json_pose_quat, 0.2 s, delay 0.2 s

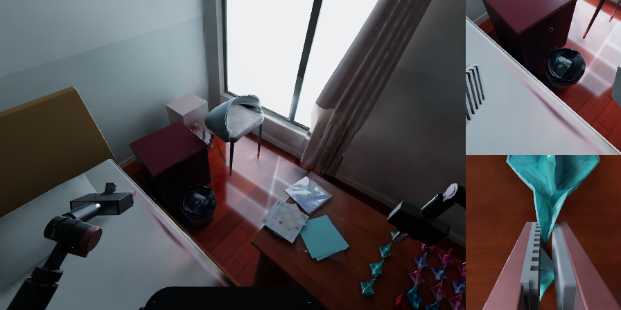R 456 -626 55, -4 4 -100, -67 -74 0, 6. L 549 391 215, 75 -1 -66, 1 -100 2, 70. Base. Camera 106 0 881, 69 0 -72, 0 -100 0
{"right": {"position": [0.456, -0.626, 0.055], "rotation": [0.012, -0.932, 0.360, 0.027], "gripper": 0.006}, "left": {"position": [0.549, 0.391, 0.215], "rotation": [0.008, 0.911, 0.011, 0.412], "gripper": 0.070}, "base": [0.000, 0.000, 0.000]}

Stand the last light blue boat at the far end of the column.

{"right": {"position": [0.459, -0.621, 0.052], "rotation": [0.012, -0.933, 0.359, 0.026], "gripper": 0.004}, "left": {"position": [0.549, 0.391, 0.214]}}
